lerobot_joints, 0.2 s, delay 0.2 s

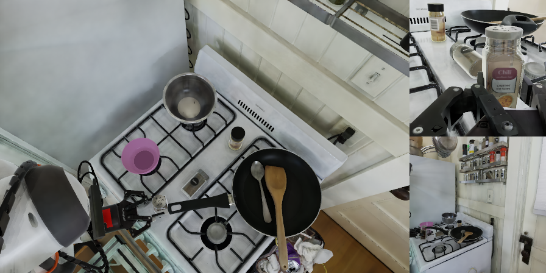R joints 56 32 27 -147 -71 86 -2, 240 209 77, 85 -49 -18, -49 -87 4, 42. Camera 265 33 902, 26 26 -93, 70 -72 -1
{"j1.pos": 56.4, "j2.pos": 32.3, "j3.pos": 26.9, "j4.pos": -147.1, "j5.pos": -70.6, "j6.pos": 86.1, "j7.pos": -2.2, "grip.pos": 49}

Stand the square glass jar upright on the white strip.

{"j1.pos": 58.2, "j2.pos": 34.8, "j3.pos": 25.4, "j4.pos": -144.3, "j5.pos": -72.0, "j6.pos": 83.8, "j7.pos": 0.1, "grip.pos": 2}
